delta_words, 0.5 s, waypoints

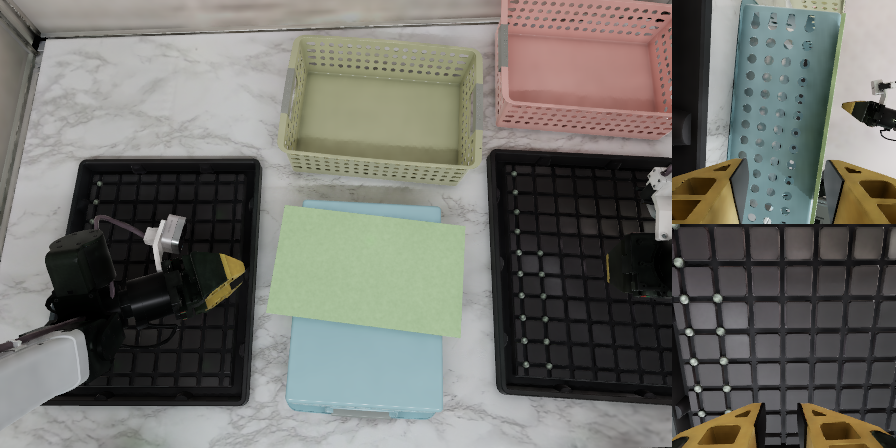R 352 564 126, 0 99 16, 100 0 -4, 18. L -142 621 137, 90 26 34, 25 -96 10, 39. Camera 694, -1 95 32, 100 1 0

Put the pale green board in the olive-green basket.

R right 0 open 1 L right 17 up 14 away 8 tipaway 5 cw 2 tipright 7 open 1
